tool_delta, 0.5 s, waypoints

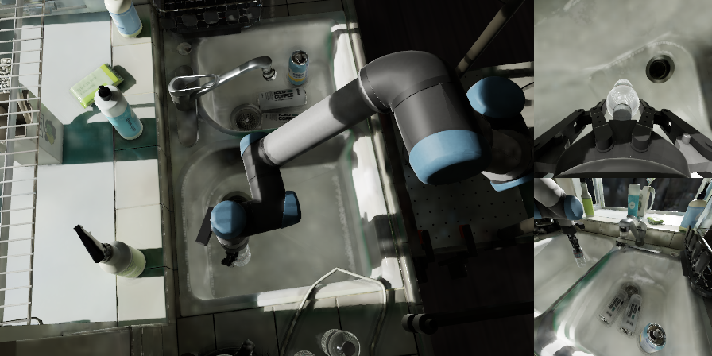R -82 1172 179, 1 100 -5, 31 5 95, 60. Camera 1309, 0 95 30, 100 0 0

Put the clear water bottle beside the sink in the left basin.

R501502528500500500520
